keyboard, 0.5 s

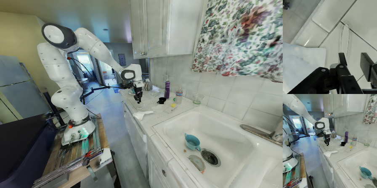R -45 365 676, 1 100 -1, 44 1 90, 26. Camera 656, -2 39 92, 100 6 0

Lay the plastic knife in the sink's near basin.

-
